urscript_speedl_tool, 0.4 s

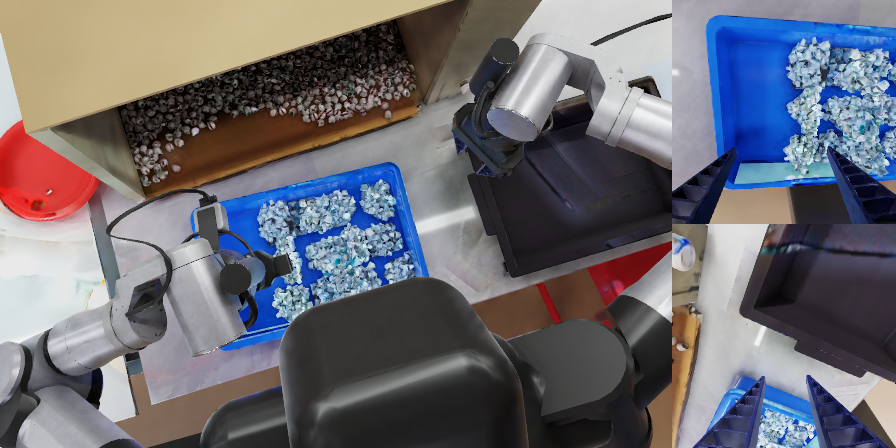R 226 968 271, -1 100 0, 69 1 -73, 43. L -138 950 82, 5 97 22, 95 -11 28, 92. Camera 1095, 0 99 17, 100 0 0

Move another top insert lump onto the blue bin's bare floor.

speedl(in_tool([0.269, 0.034, 0.038, -0.01, -0.01, 0.58]), a=5) # right
rq_move(134) # right
speedl(in_tool([-0.082, 0.189, 0.042, 0.16, -0.36, -0.26]), a=5) # left
rq_move(54) # left
